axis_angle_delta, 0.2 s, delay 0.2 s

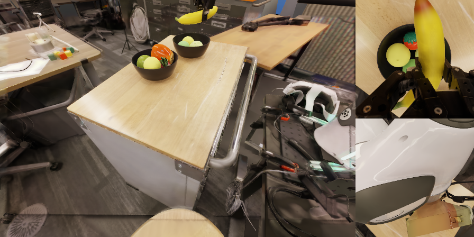R 569 -225 147, -2 0 -100, -77 64 1, 34. Camera 370 446 305, 29 -61 -74, -91 -41 -2

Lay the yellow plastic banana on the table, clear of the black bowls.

position: -4.0 6.3 -0.2; rotation: -0.03 -0.20 -0.98 5.4; gripper: 0.0
